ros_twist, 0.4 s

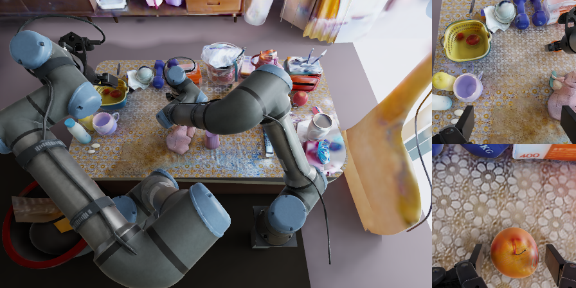R 634 138 28, 36 7 -93, 20 -98 0, 68. L 375 337 418, 49 0 -87, -2 -100 -2, 88. Camera -183 -45 1019, 49 0 -87, 0 -100 0

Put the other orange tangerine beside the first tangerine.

right_twist: {linear: {x: -0.011, y: -0.081, z: 0.131}, angular: {x: 0.00, y: 0.00, z: 0.00}}
right_gripper: {position: 0.068}
left_twist: {linear: {x: 0.000, y: 0.000, z: 0.000}, angular: {x: 0.00, y: 0.00, z: 0.00}}
left_gripper: {position: 0.088}
